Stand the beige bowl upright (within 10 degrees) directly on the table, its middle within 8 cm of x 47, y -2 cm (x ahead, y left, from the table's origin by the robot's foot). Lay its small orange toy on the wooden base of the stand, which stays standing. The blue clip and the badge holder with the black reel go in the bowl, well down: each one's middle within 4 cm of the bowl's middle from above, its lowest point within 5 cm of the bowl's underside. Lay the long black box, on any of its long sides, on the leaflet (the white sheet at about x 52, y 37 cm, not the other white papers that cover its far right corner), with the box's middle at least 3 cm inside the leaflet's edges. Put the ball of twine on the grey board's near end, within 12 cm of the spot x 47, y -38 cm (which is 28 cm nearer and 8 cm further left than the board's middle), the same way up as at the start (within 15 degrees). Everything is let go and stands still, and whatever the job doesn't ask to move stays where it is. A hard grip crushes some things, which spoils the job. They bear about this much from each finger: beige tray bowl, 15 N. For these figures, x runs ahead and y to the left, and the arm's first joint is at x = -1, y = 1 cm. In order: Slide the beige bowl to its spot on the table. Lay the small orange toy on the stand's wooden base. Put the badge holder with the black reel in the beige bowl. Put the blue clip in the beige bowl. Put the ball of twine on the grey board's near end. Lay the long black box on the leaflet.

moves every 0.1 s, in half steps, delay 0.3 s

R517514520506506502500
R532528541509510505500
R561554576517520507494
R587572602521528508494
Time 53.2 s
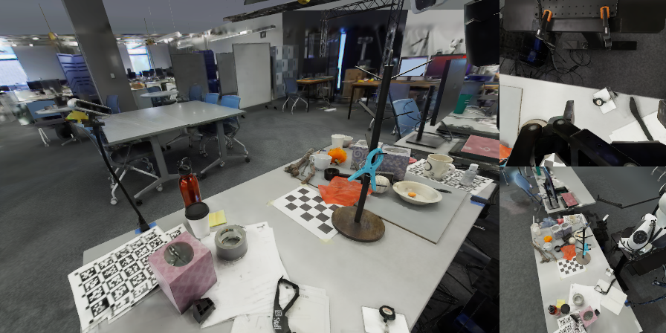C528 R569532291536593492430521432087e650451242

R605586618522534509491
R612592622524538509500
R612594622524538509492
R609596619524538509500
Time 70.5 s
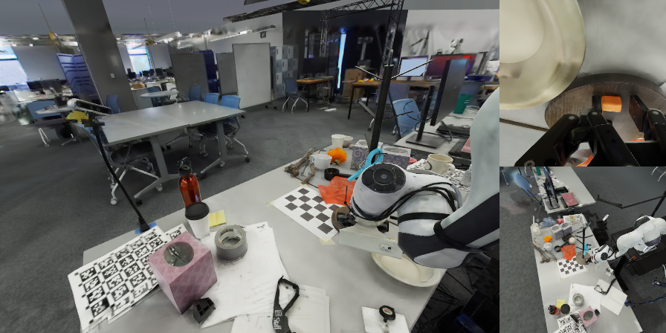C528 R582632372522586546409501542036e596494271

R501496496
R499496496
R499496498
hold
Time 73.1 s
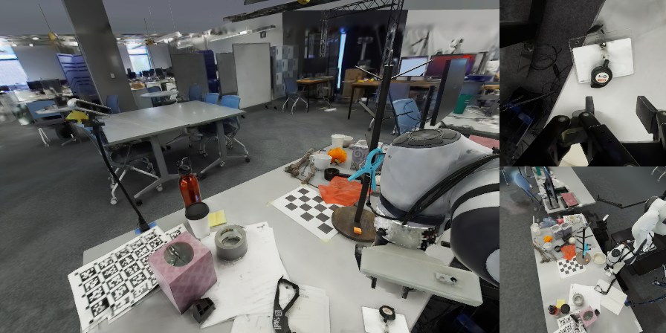C528 R569616313510599500413509548050e621465262

R501512496496504501500
R501512496496504501500
R501512496496504501500
R501510496496504501500
R502510499
R502510501
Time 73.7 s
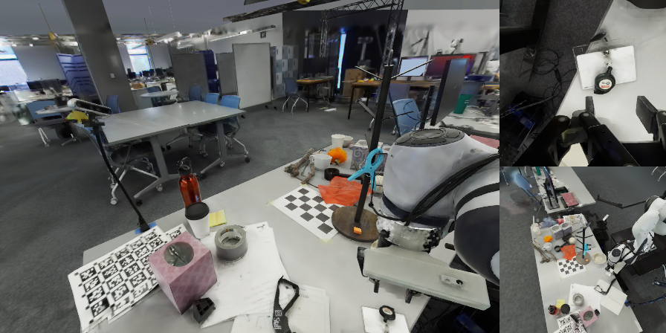C528 R569616311510600499413509548050e621464262

R502508501
R499506502
R499502504
R496500505
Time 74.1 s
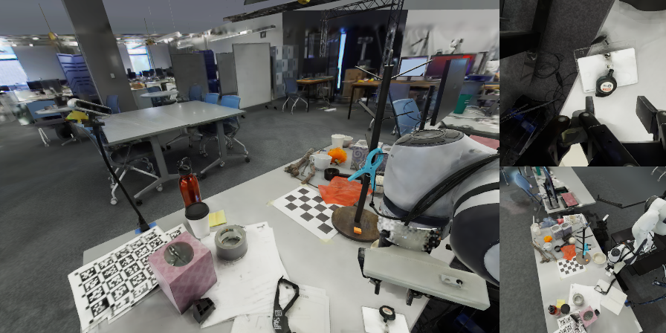C528 R569617311509600497413510549050e621465262

R496500505
R496498505
R496500505
R497500503
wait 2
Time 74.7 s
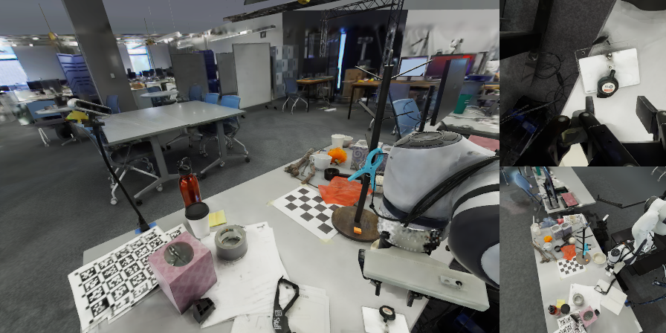C528 R570618311510599496414510549050e621465262

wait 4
R498528501500504500500
R495556503500506500500
R497576503
R499588502499502502500
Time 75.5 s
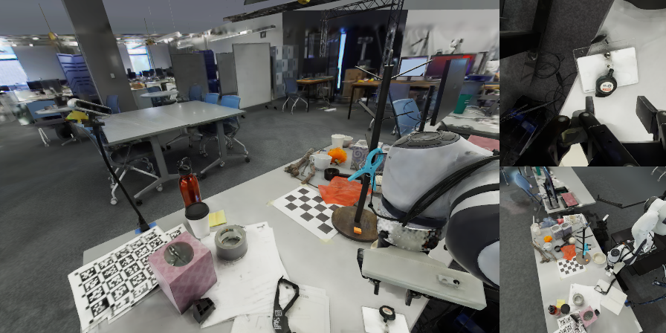C528 R569618311510599497414510549050e620466263

R498578501
R498562501
R495542503
R491528502
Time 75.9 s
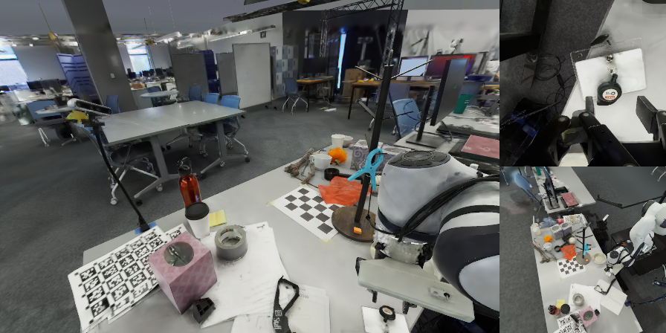C528 R570627311510599496415511551050e615470265

R492516500
R492512500
R497502497
R501494496501500502500
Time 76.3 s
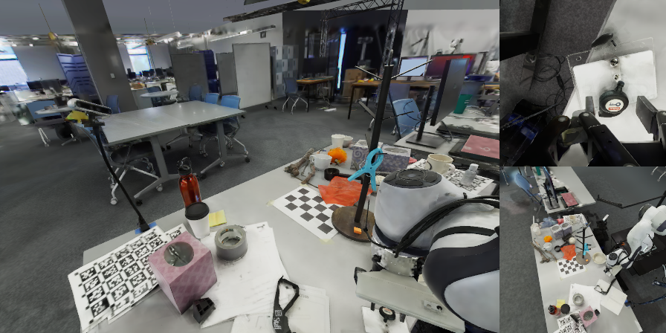C528 R571634311511599496415511551050e611475268

R501494496
R501494496
R501494496
R501494496
R501494496
R502494494
R504494493500500500460
R504494493500500500460
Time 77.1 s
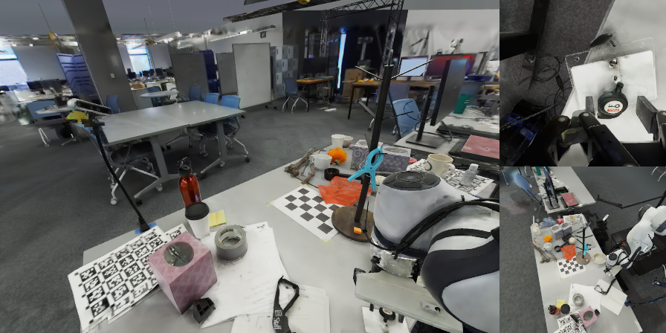C528 R571635311510599496415511551050e610475268

R504494495500500500460
R503494497500500500462
R502496499500500500469
R502498501500500500469
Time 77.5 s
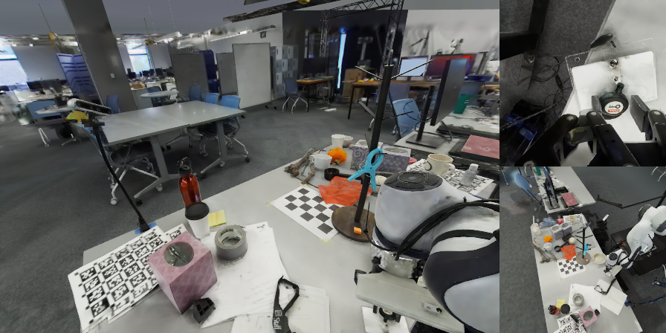C528 R571634311510599497415510551034e610475268

R502498501500500500469
R499500502
hold
hold
